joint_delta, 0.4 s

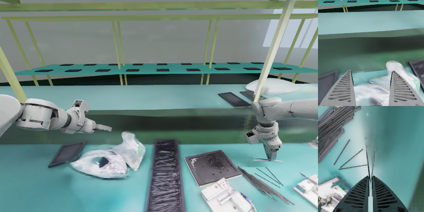R joints 44 -56 -126 -66 1 -22 69, 527 -594 61, -7 -39 -92, 99 -14 -1, 8. L joints 38 56 -10 -117 -100 74 41, 605 339 223, 71 -10 -69, -14 -99 0, 109. Base. Camera 38 24 643, 89 -1 -45, -2 -100 -1

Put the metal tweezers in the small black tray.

R510504488500509500496495 L500500500500500500500499 B500500500
